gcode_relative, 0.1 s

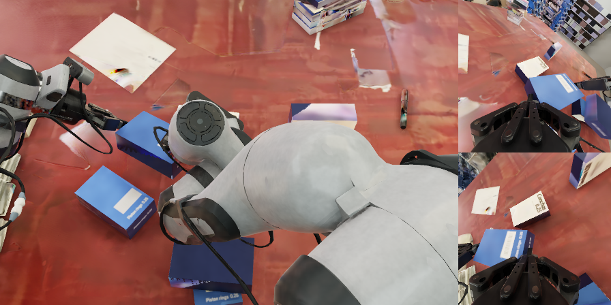R 546 58 131, 43 14 -89, -42 -84 -34, 0. L 638 209 124, 14 -74 -66, -72 -53 44, 0. Camera -13 -47 953, 58 2 -82, 3 -100 0

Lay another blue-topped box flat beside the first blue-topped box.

T1 G91 G1 X-1.0 Y3.5 Z-6.7 A-0.1 B-0.5 C-0.2 S0.0
T2 G91 G1 X-0.5 Y2.6 Z-6.9 A-0.3 B-0.3 C-0.1 S0.1
